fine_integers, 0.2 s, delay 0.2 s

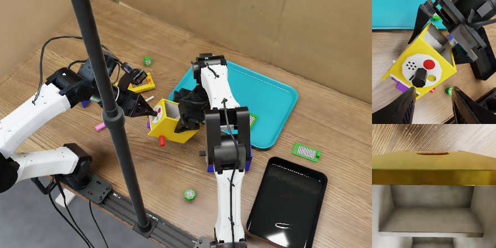R 273 73 148, -36 45 -81, -77 -64 -1, 70. L 209 131 235, 46 -58 -67, -24 -81 53, 38. Camera -259 -285 1067, 48 29 -83, 51 -86 -1
27290,7257,14751,-24985,11696,7895,7033,20947,13147,23495,24218,-1181,7039,3844

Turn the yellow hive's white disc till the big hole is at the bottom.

27308,7234,14630,-25009,11726,7900,2855,22934,12422,21055,25264,107,6606,3356
